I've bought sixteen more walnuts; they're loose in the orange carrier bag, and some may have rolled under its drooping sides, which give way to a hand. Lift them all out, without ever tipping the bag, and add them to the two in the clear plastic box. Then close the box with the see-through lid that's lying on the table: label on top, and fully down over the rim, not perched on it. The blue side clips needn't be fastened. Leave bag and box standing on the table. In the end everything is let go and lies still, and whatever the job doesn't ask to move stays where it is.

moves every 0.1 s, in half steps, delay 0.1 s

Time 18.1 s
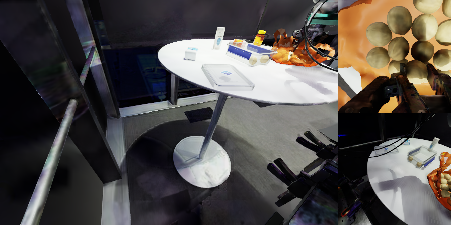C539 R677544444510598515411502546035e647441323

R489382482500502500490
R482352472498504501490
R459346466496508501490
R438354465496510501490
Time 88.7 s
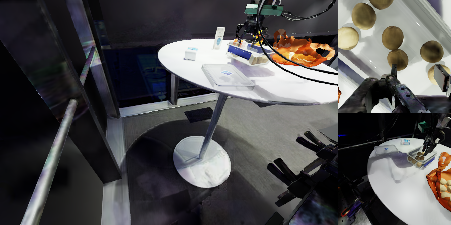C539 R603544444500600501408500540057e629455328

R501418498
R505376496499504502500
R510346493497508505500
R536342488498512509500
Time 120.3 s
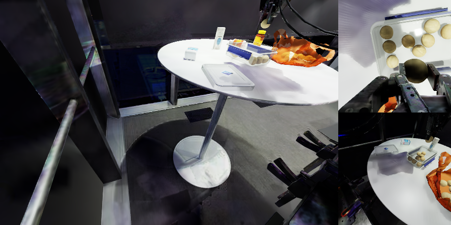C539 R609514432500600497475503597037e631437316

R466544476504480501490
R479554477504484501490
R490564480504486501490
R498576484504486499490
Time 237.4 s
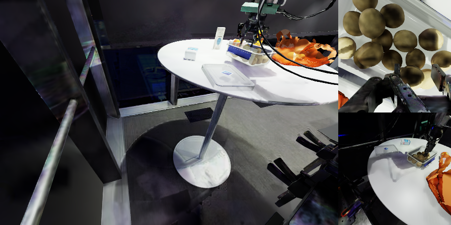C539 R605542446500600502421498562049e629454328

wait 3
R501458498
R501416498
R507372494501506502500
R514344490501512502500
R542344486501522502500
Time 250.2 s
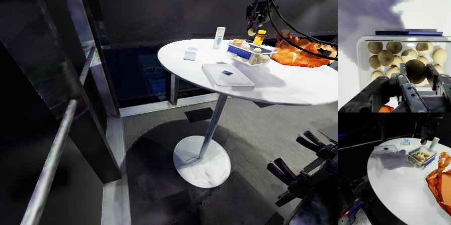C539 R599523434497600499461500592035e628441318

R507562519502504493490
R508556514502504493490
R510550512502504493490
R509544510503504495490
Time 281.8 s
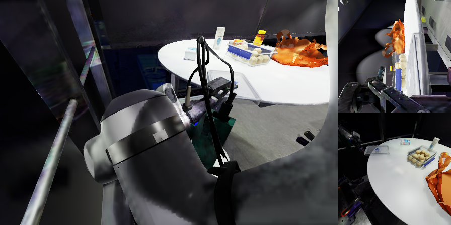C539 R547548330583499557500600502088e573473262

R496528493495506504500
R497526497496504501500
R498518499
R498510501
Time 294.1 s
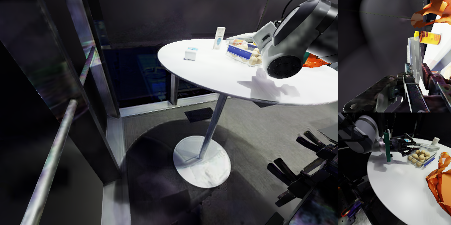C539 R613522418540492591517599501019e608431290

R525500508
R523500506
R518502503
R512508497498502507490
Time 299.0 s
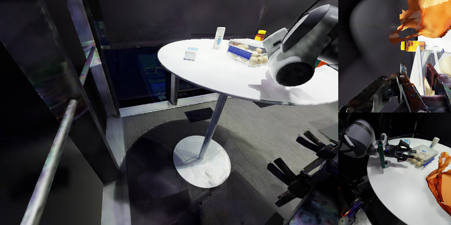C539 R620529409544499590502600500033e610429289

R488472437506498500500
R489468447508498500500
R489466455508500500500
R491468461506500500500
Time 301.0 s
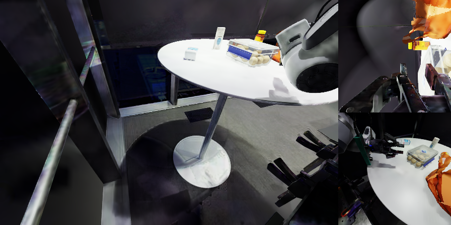C539 R616521392544496590502600503033e618421280

R501502504
R501502504
R501502504
R501502504
R499502504
R499502502
R497502503
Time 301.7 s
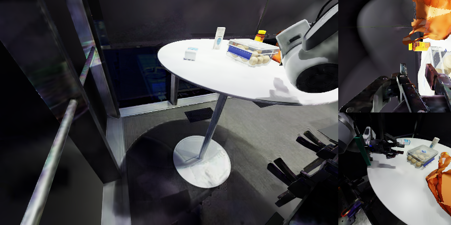C539 R616521392544496590502600503033e618421280

R497500503
R497500503
R497500503
R497500503
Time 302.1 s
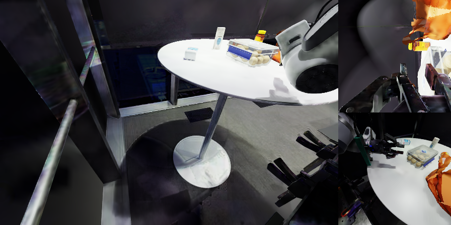C539 R616522392544496590502600503033e618421280

done
